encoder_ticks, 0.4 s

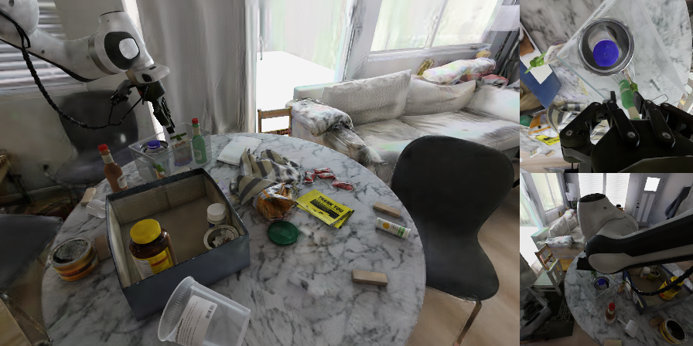R joints 24 35 -6 -85 -12 128 67, 716 207 176, 19 -16 -97, 66 75 0, 36. Camera 230 -506 551, 67 47 -57, 57 -82 0
2319,2441,1985,1080,1906,3501,2815,36

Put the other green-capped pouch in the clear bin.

2386,2325,1922,917,1870,3471,3079,46
